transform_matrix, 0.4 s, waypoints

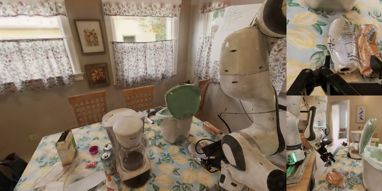R 310 -89 94, 57 -54 -62, -55 -81 19, 70. Camera 224 479 662, 64 -68 -36, -75 -66 -7
matrix: 0.604 -0.553 0.574 0.310 -0.233 -0.811 -0.537 -0.089 0.762 0.190 -0.619 0.094; gripper: 0.070

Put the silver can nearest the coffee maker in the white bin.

matrix: 0.590 -0.555 0.587 0.313 -0.232 -0.813 -0.534 -0.094 0.773 0.179 -0.608 0.091
